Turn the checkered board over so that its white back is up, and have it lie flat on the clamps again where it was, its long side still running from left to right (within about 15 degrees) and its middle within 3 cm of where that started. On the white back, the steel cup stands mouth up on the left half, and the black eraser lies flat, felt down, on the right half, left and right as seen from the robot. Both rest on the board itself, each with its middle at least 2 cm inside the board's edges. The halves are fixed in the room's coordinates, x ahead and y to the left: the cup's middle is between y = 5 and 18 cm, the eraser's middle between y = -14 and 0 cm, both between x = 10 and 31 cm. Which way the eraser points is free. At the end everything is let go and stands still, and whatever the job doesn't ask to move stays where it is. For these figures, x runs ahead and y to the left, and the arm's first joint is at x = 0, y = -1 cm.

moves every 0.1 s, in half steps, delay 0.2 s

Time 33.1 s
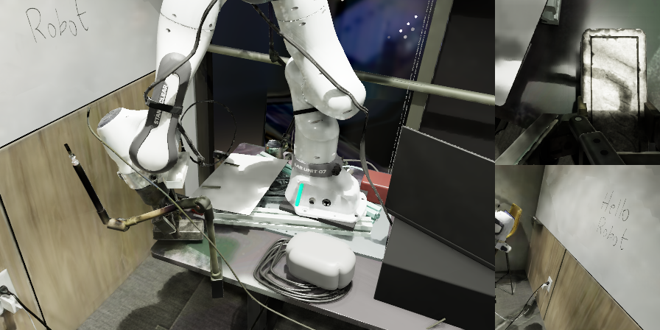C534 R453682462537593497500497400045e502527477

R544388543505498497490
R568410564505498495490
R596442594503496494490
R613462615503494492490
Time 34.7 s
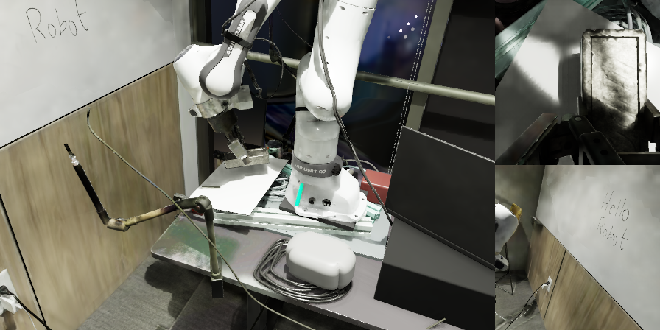C534 R502667517547588496509490401045e541515500

R515546510503494496490
R510538512503496496490
R509526509
R505518509
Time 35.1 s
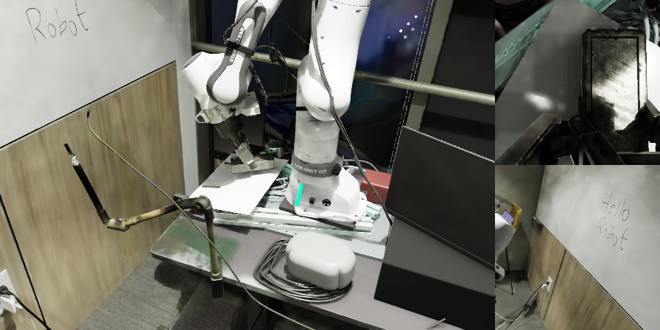C534 R504673518547588496510490401045e537516501

R503510507
R501506506
R501504506
R501502506
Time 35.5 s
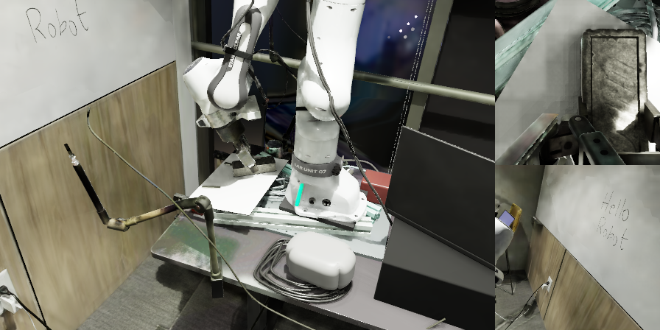C534 R504675518548588496510490401045e533516501

R501502506
R499502506
R499502504
R499500504
hold
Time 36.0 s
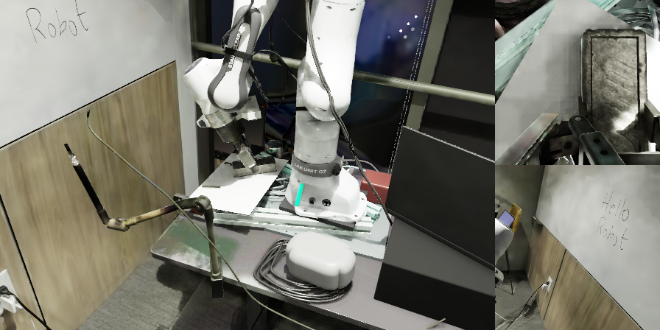C534 R505675519548588496510490401045e533516501

hold
R500500502502498500527
R500498502502500500527
R500498500502500500527
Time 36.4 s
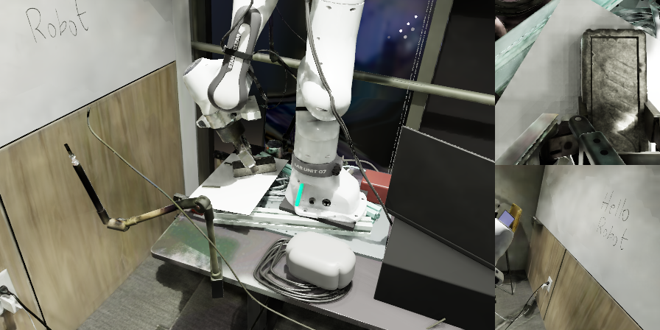C534 R504675519548588497512491401049e532516501

R498498500502502500520
R488478498500502500512
R478460499
R470436512499508496500
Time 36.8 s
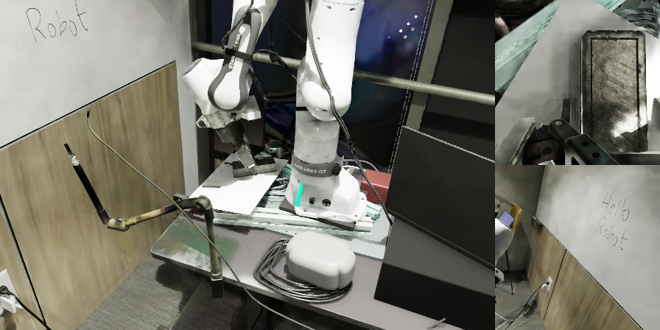C534 R504675519548588498512491401072e533516501

R465418521497516493500
R476428557495538481500
R491448590490556470500
R507472624486572458500
